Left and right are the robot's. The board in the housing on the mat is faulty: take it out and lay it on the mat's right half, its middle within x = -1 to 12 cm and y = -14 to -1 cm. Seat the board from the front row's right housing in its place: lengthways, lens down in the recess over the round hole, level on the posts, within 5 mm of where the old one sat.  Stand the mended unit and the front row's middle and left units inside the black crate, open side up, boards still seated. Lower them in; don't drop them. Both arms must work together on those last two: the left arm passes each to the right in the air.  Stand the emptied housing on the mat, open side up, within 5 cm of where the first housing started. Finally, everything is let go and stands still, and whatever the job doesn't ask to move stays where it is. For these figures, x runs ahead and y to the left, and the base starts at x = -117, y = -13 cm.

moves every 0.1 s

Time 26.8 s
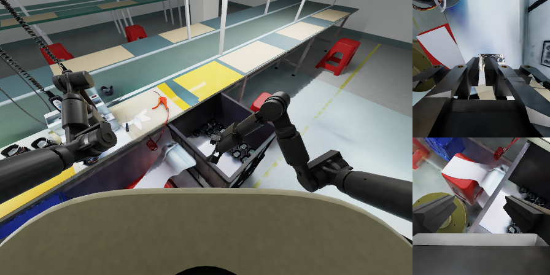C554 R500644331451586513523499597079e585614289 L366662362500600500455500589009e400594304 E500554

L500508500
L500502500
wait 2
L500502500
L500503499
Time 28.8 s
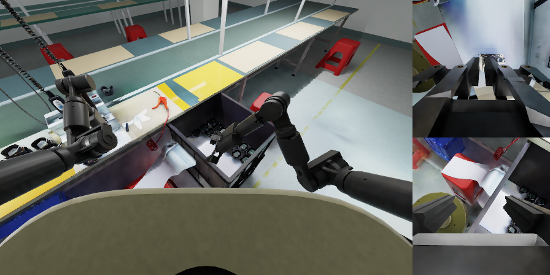C554 R500644331451586513523499597079e585614289 L366665362500600500454500589009e400596303 E500554

L500500500500500500509
L500500500500500500506
hold
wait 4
L500494500
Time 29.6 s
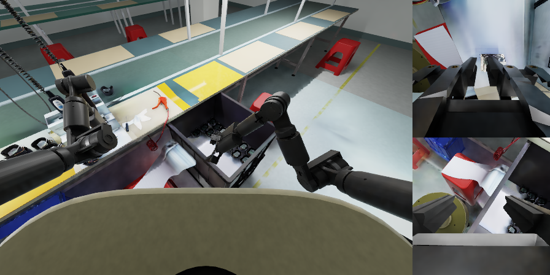C554 R500644331451586513523499597079e585614289 L366664362500600500454500589018e400595304 E500554

L500487500
L496477496
L491468494500499500500
L474477482500494500500
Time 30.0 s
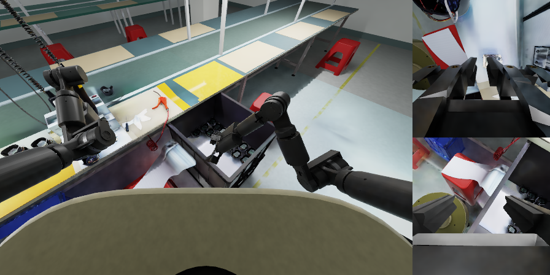C554 R500644331451586513523499597079e585614289 L364654359501600500453500588018e399593305 E500554

L458487471500489500500
L451492464500488500500
L448493463500488500500
L447494462499487500500
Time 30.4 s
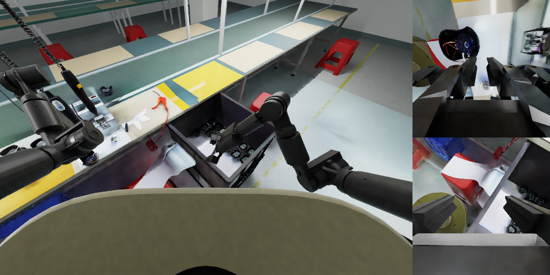C554 R500644331451586513523499597079e585614289 L342650344501600500438500578018e387594302 E500554

L447493462500488500500
L444494468500487500500
L442496474500486500500
L442501494500492500500
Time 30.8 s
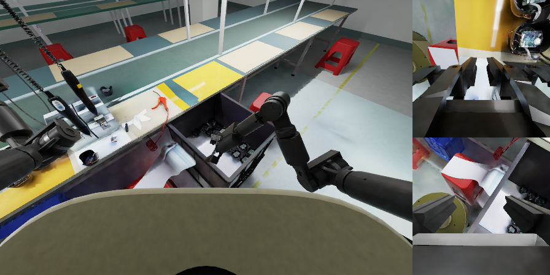C554 R500644331451586512523499597079e585614289 L318649332501600499425501566018e371590299 E500554

L440504514
L451505522
L462504524
L475502518502500502500
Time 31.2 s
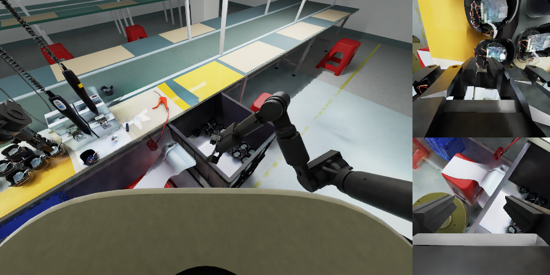C554 R500644331451586513523499597079e585614289 L299651341500600500424500565018e353572297 E500554

L484501511504500503500
L493502505e493503495
Le494503496
hold
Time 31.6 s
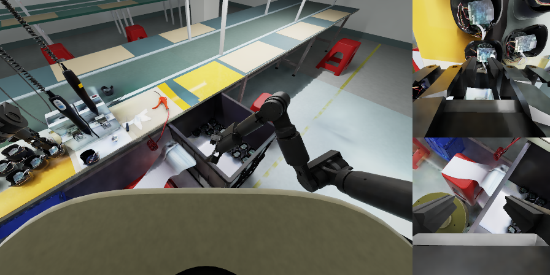C554 R500644331451586513523499597079e585614289 L296651343498600503424496565018e351571296 E500554

hold
hold
hold
hold
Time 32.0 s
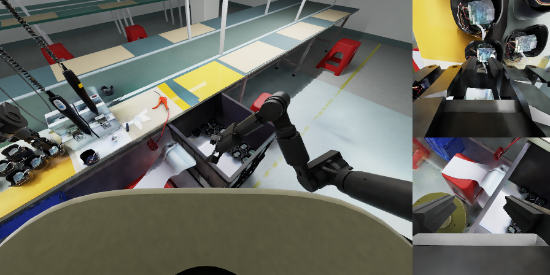C554 R500644331451586513523499597079e585614289 L296651343498600503424497565018e351571296 E500554

hold
hold
L500505498499501500500
L500510496499502499500
L500515495500503499500
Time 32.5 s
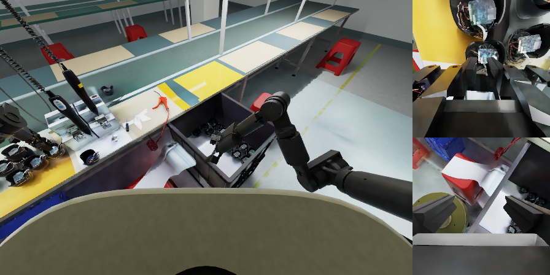C554 R500644331451586513523499597079e585614289 L296654342499600502425498566018e350571295 E500554

L499518495
L500516497
L500513499
L500507500e497506496
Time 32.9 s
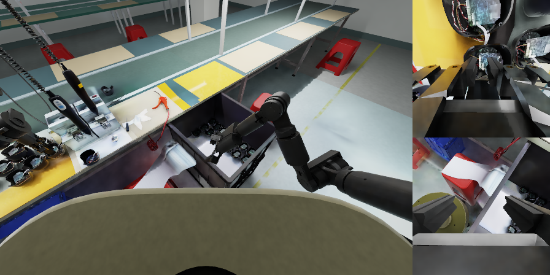C554 R500644331451586513523499597079e585614289 L295659341499600502426497567018e350574294 E500554

Le497506496
hold
hold
hold
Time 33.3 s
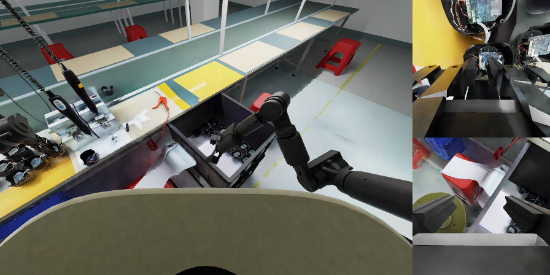C554 R500644331451586513523499597079e585614289 L296660341499600503426498567018e350575293 E500554

hold
L500501500
L500502500
L500503500
L500503500
L500503500
L500504500
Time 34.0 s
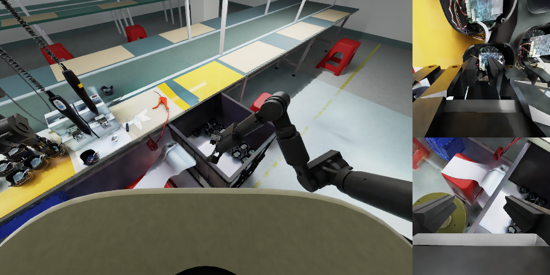C554 R500644331451586513523499597079e585614289 L296661341499600503426497567018e350576293 E500554

L500504500
L500503500
L500503500
L500503500e496505496
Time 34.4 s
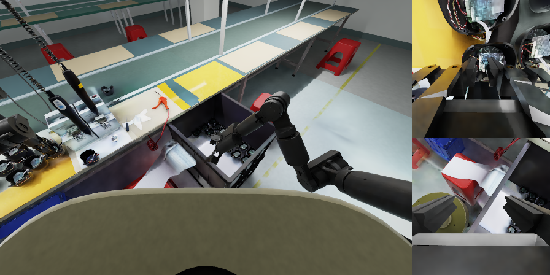C554 R500644331451586513523499597079e585614289 L296662341499600503426497567018e350576293 E500554

L500500500
L500500500
hold
hold
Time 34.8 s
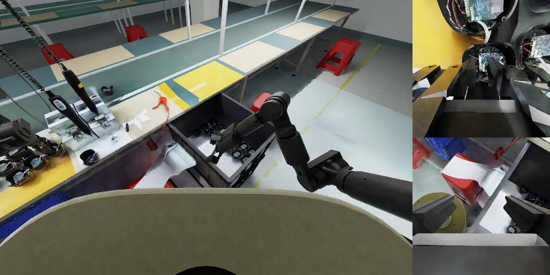C554 R500644331451586513523499597079e585614289 L296662342499600503426497567018e349576292 E500554

L500501500500500500495
L500501500500500500495
L500500500500500500493
L500500500500500500495
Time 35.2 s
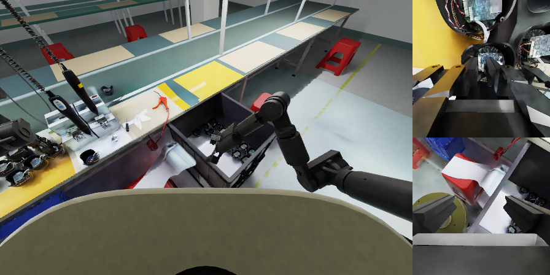C554 R500644331451586513523499597079e585614289 L295662342498600503426497567011e348576292 E500554

L500501500500500500495
L500501500500500500495
L500500500500500500495
L500500500500500500495
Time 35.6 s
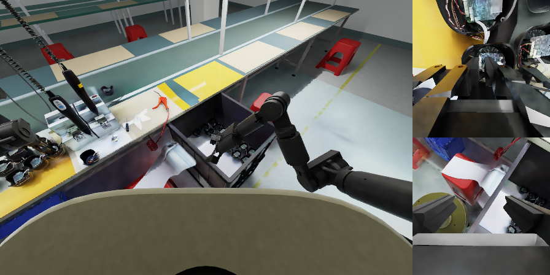C554 R500644331451586513523499597079e585614289 L296662342499600503426497567009e348576292 E500554

L500500500500500500506
hold
hold
hold
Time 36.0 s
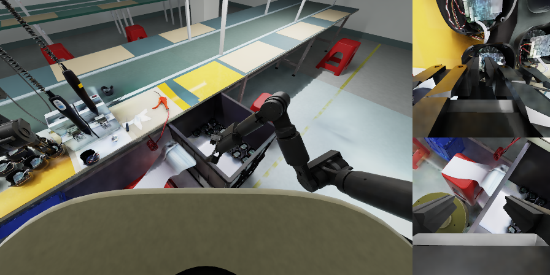C554 R500644331451586513523499597079e585614289 L296662342499600503426497567009e348576292 E500554

L500495500
L500490500
L500479500
L500469500
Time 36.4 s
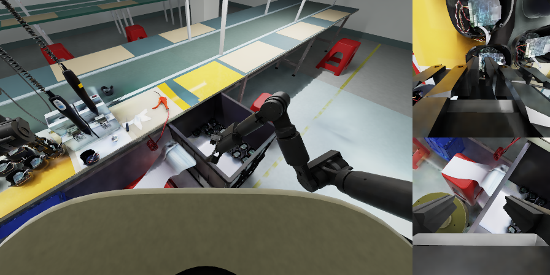C554 R500644331451586513523499597079e585614289 L296656341499600502426498567009e349578292 E500554

L510471493500501500500
L521476486500503500500
L536491475499506500500e520550490
L545500471500507500500e526556487
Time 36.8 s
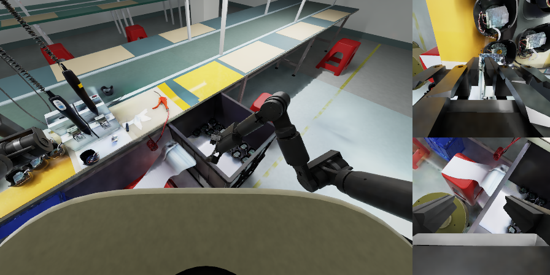C554 R500644331451586513523499597079e585614289 L307647334498600503430497571009e355590290 E500554

L547504478500506500500
L545505486499504500500
L544506494
L542506499
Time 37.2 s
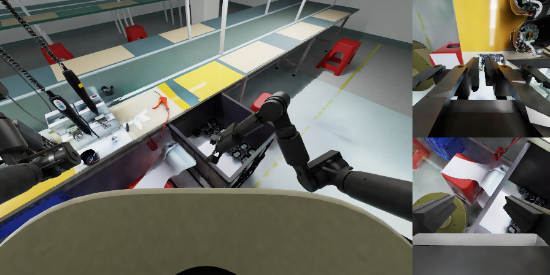C554 R500644331451586513523499597079e585614289 L326649329499600502434497575009e368604289 E500554

L541506503
L541506506
L539506506
L536505506
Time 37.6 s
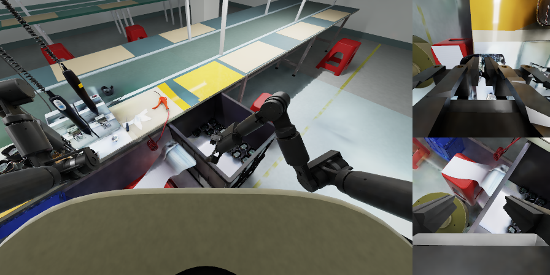C554 R500644331451586513523499597079e585614289 L343651331499600502434497575009e379609290 E500554

L525504504
L515503502
L506501501
hold
